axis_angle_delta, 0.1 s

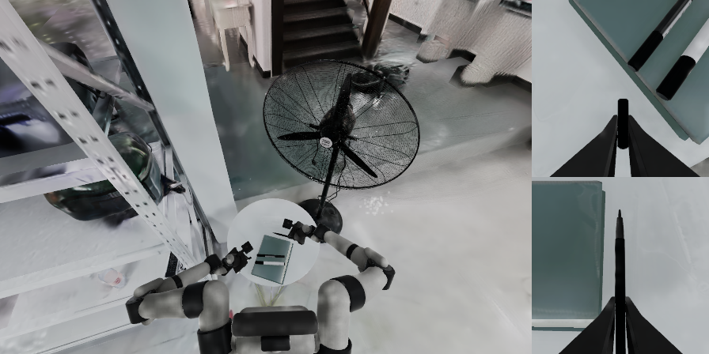R 463 -102 35, 17 55 -81, 95 -32 -2, 9. L 351 124 30, 31 -50 -81, -85 -53 0, 10. Camera -73 2 1182, 64 1 -77, -3 -100 -3

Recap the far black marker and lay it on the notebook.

right position: -1.2 -0.3 3.8; rotation: 0.17 0.81 0.56 8.8; gripper: 0.0
left position: 1.6 -0.7 3.1; rotation: 0.21 -0.73 -0.65 9.3; gripper: 0.0
